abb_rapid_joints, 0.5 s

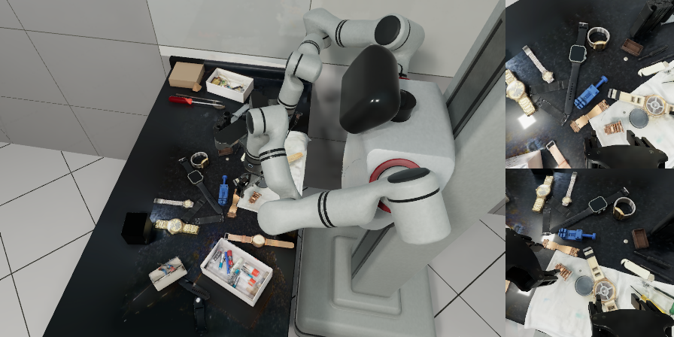R joints 45 84 -127 -120 -125 -90 243, 283 -130 79, 21 14 -97, 29 -95 -8, 56. L joints -64 -120 104 85 143 109 -206, 317 17 84, 12 -6 -99, -60 -80 -2, 56. Camera 211 563 966, 10 -57 -82, -98 -17 0
T_ROB_R: MoveAbsJ [44.7,84.2,-127.3,-120.2,-124.7,-89.7,242.9], vmax, fine, tool0;
T_ROB_R: g_MoveTo 55.8;
T_ROB_L: MoveAbsJ [-64.0,-120.0,104.2,84.8,143.1,109.4,-206.3], vmax, fine, tool0;
T_ROB_L: g_MoveTo 56.4;

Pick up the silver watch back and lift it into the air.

T_ROB_R: MoveAbsJ [38.0,77.8,-128.7,-125.6,-127.1,-80.6,228.4], vmax, fine, tool0;
T_ROB_R: g_MoveTo 57.1;
T_ROB_L: MoveAbsJ [-79.3,-126.3,108.8,62.1,136.3,99.6,-208.9], vmax, fine, tool0;
T_ROB_L: g_MoveTo 55.7;
